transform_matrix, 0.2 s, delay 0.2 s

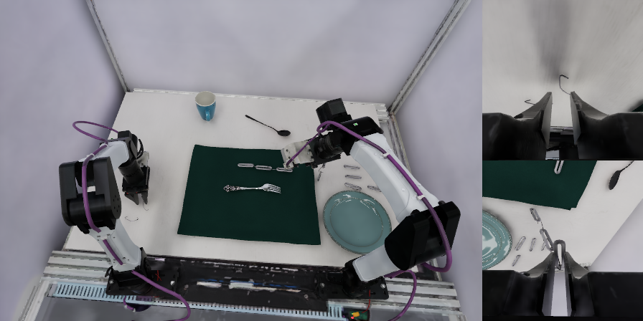R 340 -215 205, 35 18 -92, 87 29 39, 12. L 261 359 29, -2 0 -100, 12 -99 0, 24. Camera -162 28 930, 55 0 -84, 1 -100 1
right matrix: -0.339 0.875 0.346 0.340 0.939 0.293 0.179 -0.215 0.055 0.385 -0.921 0.205; gripper: 0.012
left matrix: 0.993 0.120 -0.016 0.261 0.120 -0.993 0.000 0.359 -0.016 -0.002 -1.000 0.029; gripper: 0.024

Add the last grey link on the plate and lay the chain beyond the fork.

right matrix: -0.347 0.877 0.332 0.335 0.936 0.305 0.175 -0.213 0.052 0.372 -0.927 0.203; gripper: 0.005
left matrix: 0.993 0.120 -0.017 0.261 0.120 -0.993 -0.001 0.359 -0.017 -0.001 -1.000 0.029
